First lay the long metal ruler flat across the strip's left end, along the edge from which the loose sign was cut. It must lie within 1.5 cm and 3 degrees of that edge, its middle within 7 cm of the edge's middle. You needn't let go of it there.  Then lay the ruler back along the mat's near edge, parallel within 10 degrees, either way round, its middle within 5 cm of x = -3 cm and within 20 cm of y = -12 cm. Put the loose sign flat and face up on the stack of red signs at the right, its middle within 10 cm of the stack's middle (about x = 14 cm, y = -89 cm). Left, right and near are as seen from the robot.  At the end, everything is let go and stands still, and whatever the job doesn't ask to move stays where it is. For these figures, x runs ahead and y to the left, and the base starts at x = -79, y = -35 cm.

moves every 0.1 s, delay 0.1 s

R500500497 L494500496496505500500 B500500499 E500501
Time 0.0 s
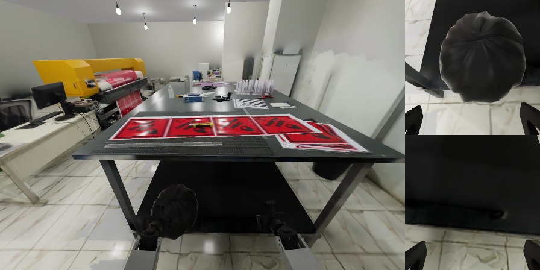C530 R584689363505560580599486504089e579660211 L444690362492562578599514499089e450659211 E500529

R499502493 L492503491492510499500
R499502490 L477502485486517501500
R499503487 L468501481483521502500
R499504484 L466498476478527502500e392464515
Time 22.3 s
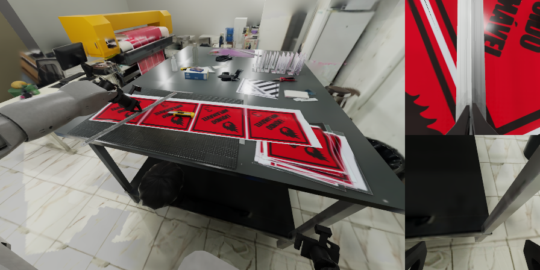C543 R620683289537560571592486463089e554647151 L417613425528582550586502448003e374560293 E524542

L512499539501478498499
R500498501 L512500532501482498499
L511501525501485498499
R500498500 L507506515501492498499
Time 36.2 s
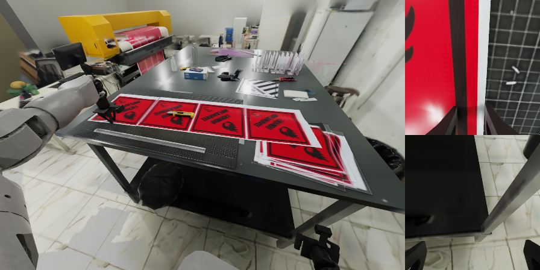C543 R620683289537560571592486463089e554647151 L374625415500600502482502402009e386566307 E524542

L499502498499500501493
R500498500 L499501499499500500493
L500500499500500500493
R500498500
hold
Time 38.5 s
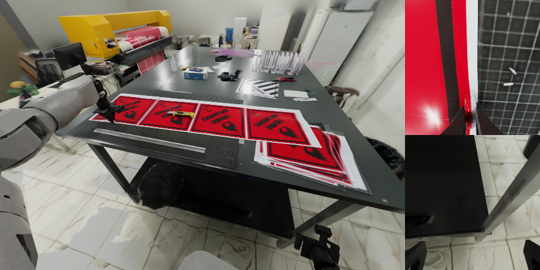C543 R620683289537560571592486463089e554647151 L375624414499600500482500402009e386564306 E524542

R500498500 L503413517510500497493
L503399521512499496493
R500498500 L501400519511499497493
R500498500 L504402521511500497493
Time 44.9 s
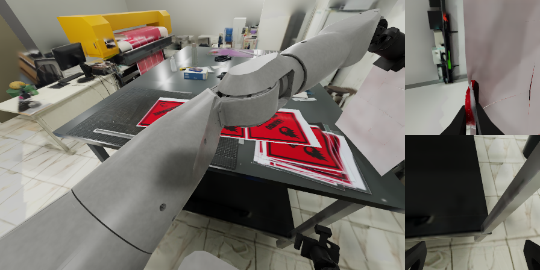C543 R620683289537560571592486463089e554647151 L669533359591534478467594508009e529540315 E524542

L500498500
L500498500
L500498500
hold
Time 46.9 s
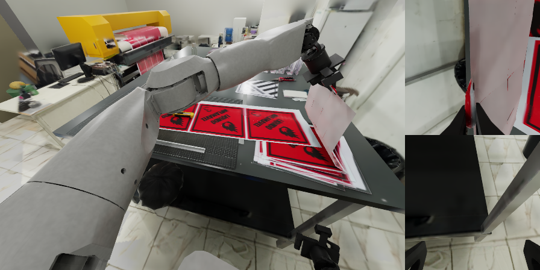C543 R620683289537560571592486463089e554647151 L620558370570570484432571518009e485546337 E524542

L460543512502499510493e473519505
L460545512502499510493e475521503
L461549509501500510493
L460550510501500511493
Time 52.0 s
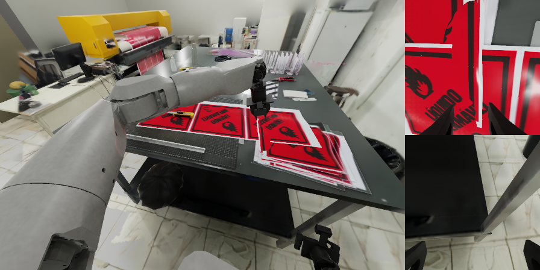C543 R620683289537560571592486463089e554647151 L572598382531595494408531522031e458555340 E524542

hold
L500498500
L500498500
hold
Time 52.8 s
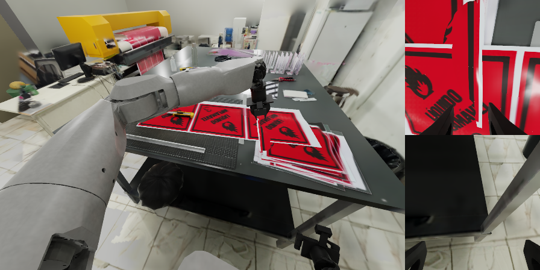C543 R620683289537560571592486463089e554647151 L572598382531595494408531522031e458555340 E524542

hold
hold
hold
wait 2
L500498500
done
